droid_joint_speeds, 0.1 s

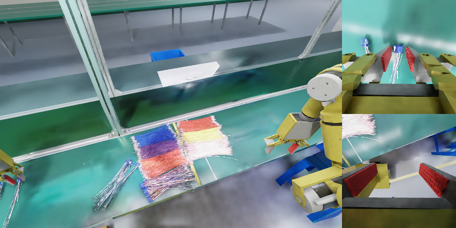R joints -57 84 -108 115 24 -143 -147, 413 -430 191, -1 -1 -100, -1 -100 1, 83. L joints -102 -57 83 -88 -31 104 -21, 381 710 26, -1 0 -100, 47 -88 -1, 31. Torso joints 214. Base. Camera 59 1 764, 71 0 -71, -1 -100 -1

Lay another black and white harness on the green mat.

[0.00, 0.00, 0.00, 0.00, 0.00, 0.00, 0.00, 0.00, -0.16, 0.02, -0.01, -0.41, -0.06, 0.54, -0.28, 0.61, 0.000, 0.000, 0.000, 0.00]
